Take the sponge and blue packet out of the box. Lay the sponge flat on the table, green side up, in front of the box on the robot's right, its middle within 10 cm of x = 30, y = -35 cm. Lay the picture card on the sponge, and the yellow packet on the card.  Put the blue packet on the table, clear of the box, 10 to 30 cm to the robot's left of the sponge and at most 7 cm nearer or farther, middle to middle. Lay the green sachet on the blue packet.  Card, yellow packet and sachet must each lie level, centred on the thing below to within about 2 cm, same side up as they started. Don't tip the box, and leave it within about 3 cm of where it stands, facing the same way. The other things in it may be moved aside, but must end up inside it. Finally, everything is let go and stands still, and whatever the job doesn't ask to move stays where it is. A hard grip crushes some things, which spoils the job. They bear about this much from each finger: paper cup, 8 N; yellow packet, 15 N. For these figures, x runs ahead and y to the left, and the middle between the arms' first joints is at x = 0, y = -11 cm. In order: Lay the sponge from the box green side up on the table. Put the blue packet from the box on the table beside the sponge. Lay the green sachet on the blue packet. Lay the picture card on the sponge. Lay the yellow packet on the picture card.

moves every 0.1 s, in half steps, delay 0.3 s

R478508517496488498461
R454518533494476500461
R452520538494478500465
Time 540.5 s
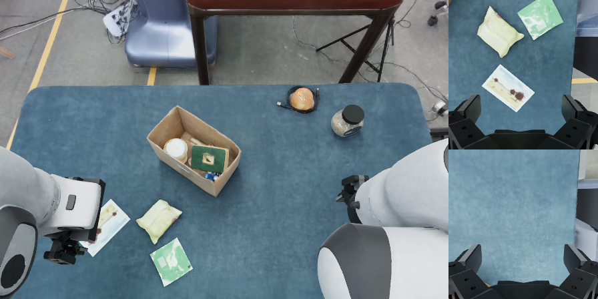C567 R559643270502600500496500400085e555559152 L433647270499600497499497400085e432559154

R456518538494478500474
R457514536494472498483
R454514533494478498493
R455518535494478498500
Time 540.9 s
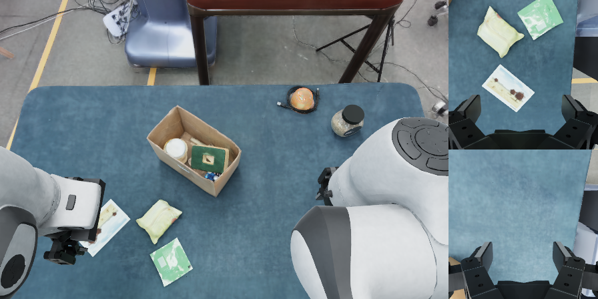C567 R551647276503600497510497401058e556556161 L433647270499600497499497400085e432559154

R459516537494474498500
R458516534494478498500
R454520537493478495500
R456518538493474495500
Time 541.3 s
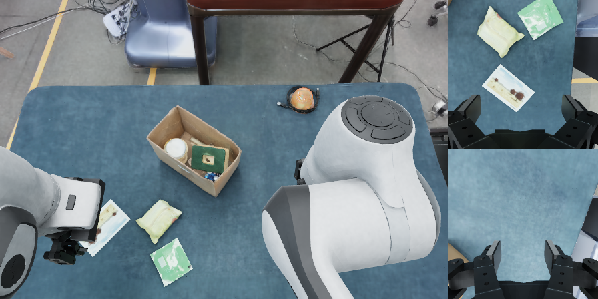C567 R542650282505600494528493404046e556553172 L433647270499600497499497400085e432559154

R456514534495478496500
R458516534495478496500
R459516537495474496500
R456516534495478496500
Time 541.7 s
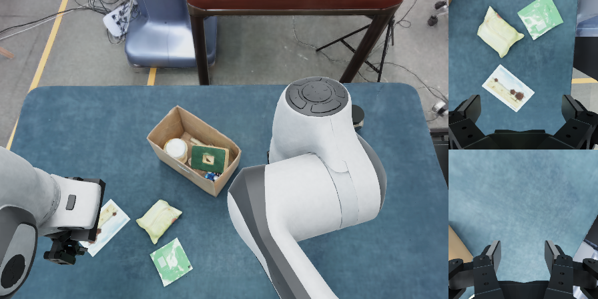C567 R532654289509599491544488411046e554551185 L433647270499600497499497400085e432559154

R453520535493478495500
R458516539496474494500
R458512534496478494500
R456518534496478494500
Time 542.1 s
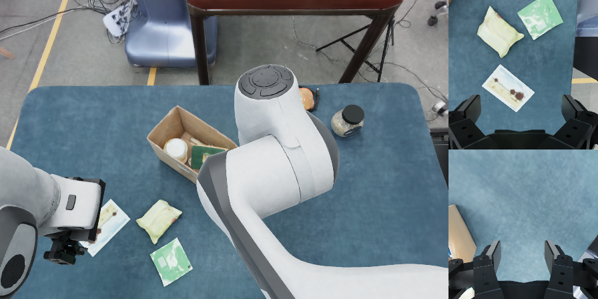C567 R524658296513599489558483420046e551552197 L433647270499600497499497400085e432559154

R457516536496474494500
R456516534496478494500
R456518534496478494500
R455516540496474494500
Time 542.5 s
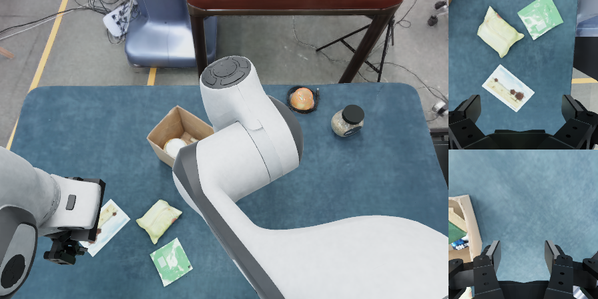C567 R515661303519598490571479432046e548554207 L433647270499600497499497400085e432559154

R458514534498478495500
R456518534497480492500
R462514534499478493500
R458514534498478495500
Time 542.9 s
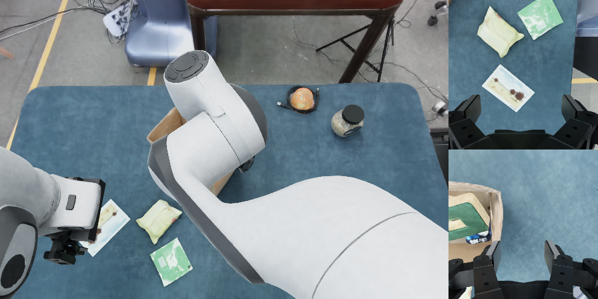C567 R505664310524597491581475447046e544558217 L433647270499600497499497400085e432559154

R475510518497488497500
R486506514499490497500
R482504516500488496500
R475510518500490496500
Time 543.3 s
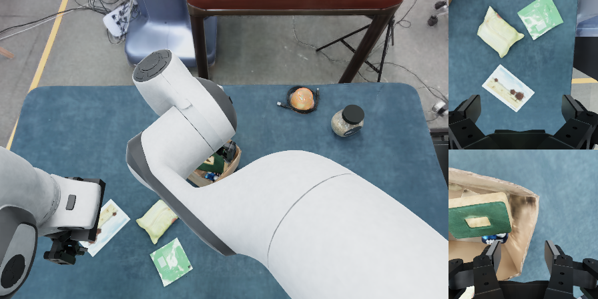C567 R497668316529596494587471459046e540563226 L433647270499600497499497400085e432559154

R481510514499492497500
R488504512499494497500
R490502509499494497500
R487506510499494497500
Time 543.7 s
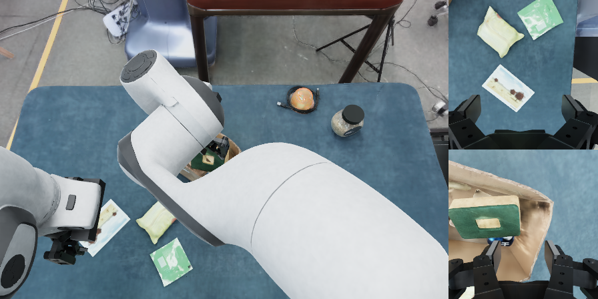C567 R493669319531595496589469465046e537565229 L433647270499600497499497400085e432559154

R487506510501492498500
R489504511501492498500
R491502505
R497504503
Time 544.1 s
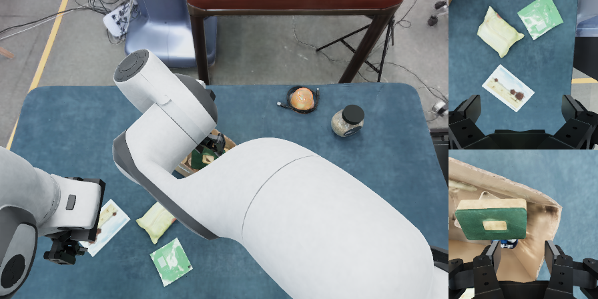C567 R491670321533594497590468469046e536567231 L433647270499600497499497400085e432559154

hold
hold
hold
R506524500
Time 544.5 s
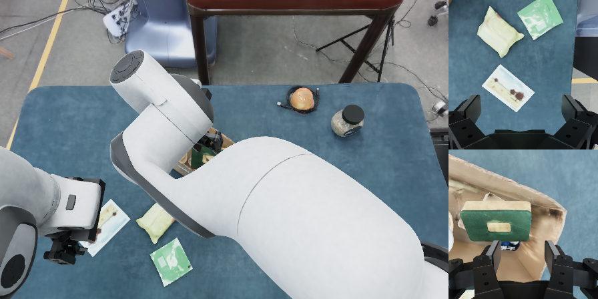C567 R490670322533594498590468471046e535568232 L433647270499600497499497400085e432559154

R511550500502500501500
R516568502
R519564501
R517550501
R514546502
R510536502
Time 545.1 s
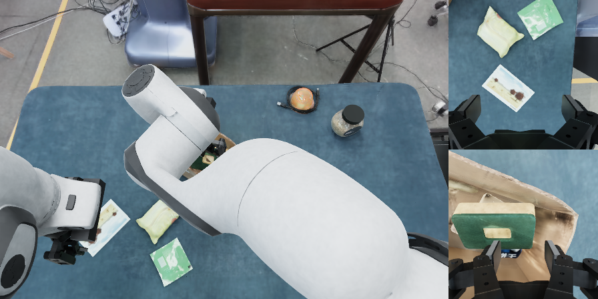C567 R493680322533594498590468471046e536569234 L433647270499600497499497400085e432559154

R508526501
R506516500
R506518500
R504514502
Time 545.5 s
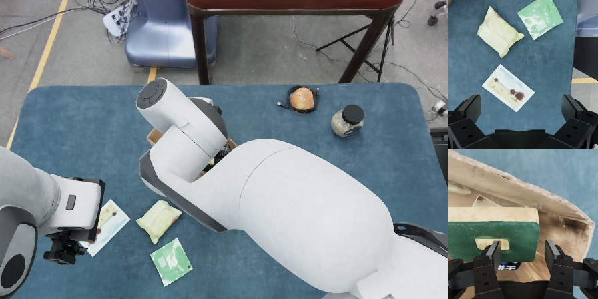C567 R496688322533594498590468471046e536571237 L433647270499600497499497400085e432559154

R501508503
R500502500502500501471
R500500500502500501471
R500500500502500501474
